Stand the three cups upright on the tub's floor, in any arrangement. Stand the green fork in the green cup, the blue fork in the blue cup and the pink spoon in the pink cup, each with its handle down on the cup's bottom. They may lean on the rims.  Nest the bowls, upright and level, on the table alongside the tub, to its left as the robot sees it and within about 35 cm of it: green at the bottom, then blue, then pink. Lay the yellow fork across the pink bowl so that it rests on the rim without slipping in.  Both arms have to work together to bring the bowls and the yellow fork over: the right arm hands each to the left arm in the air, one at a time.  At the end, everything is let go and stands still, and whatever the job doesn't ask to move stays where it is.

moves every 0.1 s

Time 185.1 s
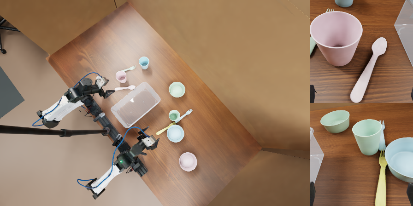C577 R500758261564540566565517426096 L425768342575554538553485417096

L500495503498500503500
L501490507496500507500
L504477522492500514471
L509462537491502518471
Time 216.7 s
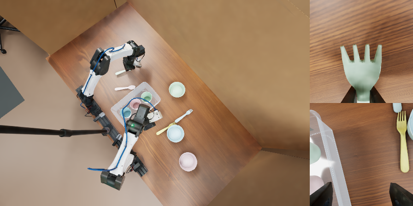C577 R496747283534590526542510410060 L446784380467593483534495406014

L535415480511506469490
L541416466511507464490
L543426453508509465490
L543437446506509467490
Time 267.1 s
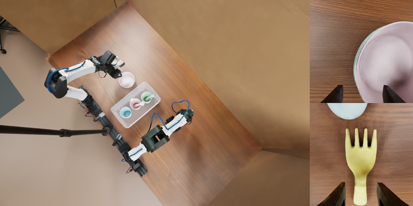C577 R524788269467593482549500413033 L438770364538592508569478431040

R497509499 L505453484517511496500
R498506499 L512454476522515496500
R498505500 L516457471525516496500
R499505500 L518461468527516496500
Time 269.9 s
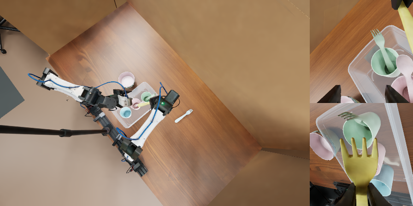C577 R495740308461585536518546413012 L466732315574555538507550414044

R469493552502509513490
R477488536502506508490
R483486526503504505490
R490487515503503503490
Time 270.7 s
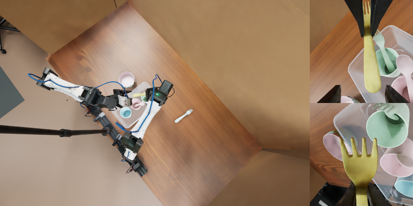C577 R489740319458582538507545411012 L466732315574555538507550414044

R494489505504498500490
R495490505504498500490
R497494502
R498495502
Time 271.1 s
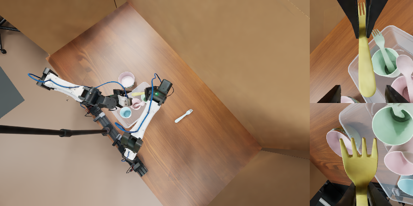C577 R487739321457581540508547412012 L466732315574555538507550414044

R499496501
R500497500
R500498500
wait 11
L506505504500497498500
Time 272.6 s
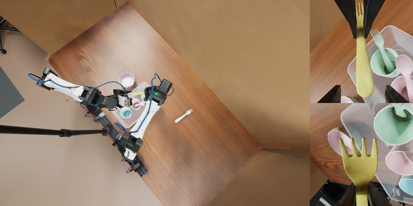C577 R487738321457581540508548413012 L466731315575554538508549413044

L513511508500495497500
L517520512501495499500
L518528519502495503500
L512531518503497506500
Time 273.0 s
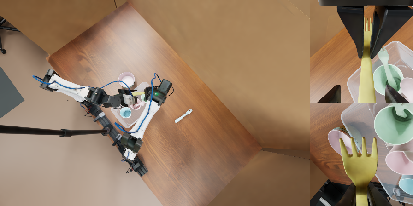C577 R487738321457581541508548413012 L475732318577550541516546413044

L508530513503500507500
L501524507503502506500
L497520504503502506500
L494518503503502506500
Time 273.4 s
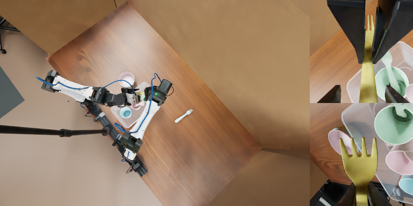C577 R487738321457581541508548413012 L477735320576550541516547413044

L494517503503501506500
L494517504503501506495
L494517504503500505495
L496514503502500504492
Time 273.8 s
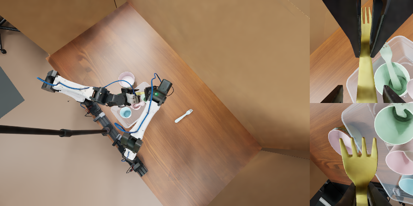C577 R487738321457581541508548413012 L476737320575551541514548414040

L498508502501500502494
L499503501501500501490
L500501501500500500493
L500500500500500500470
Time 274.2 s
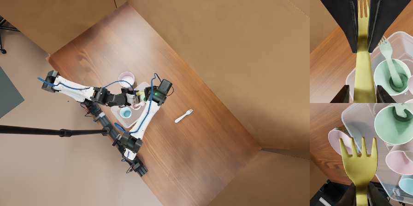C577 R487738321457580541508548413012 L476739320574553541513550414023

L500501500500500500473
L500500500500500500482
L500500500500500500482
L500500500500500500482
R500501499499500500530
R501500499499500500530
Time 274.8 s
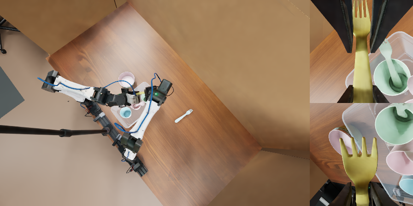C577 R487738321457580541508549413030 L476739320574553541513549414018

R504493495500500500521
R508486492
R528481485503498493500 L494500507498498500490
R545482480505496487500 L489499513496497500490
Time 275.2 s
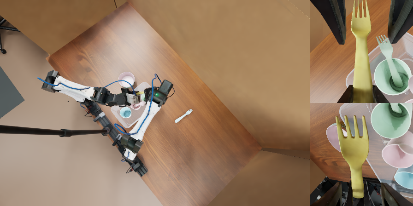C577 R489734317457581539510548413041 L475740322573553542513550414018

R563503475502493482500 L474497528491493498490
R570524474498490478500 L463492539485491495490
R572543475492488479496 L454492548481488493490
R573555476487487480500 L452495548478488493490
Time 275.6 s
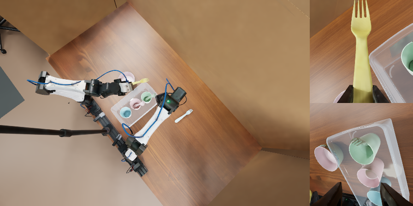C577 R510737308472589537526544414039 L462739338568558546527539412018

R574560476484486481494 L452507544477489494490
R574559475483486481500 L453515540476491493490
R573558474482486483500 L461535526476492493490
R572560473481486484500 L470549513476494493490
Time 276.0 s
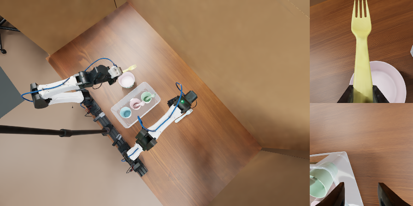C577 R528751302484596522541527413035 L446745356561563547545521413018

R569562473480487487500 L488559495478497493490
R566563473479487490500 L500560485481497493490
R555558477483490493500 L505552483487499495490
R543554480487493496500 L503546487491498497490
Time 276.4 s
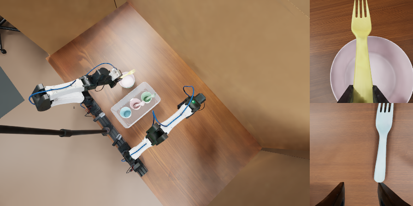C577 R548768296494600504554507416035 L442765355562568540551504414018

R527542485492496499500 L502531491494499498490
R519532491495498499500 L502521493495500499490
R511523494497499500500 L503509495497500499490
R508518496 L503503495498501498490
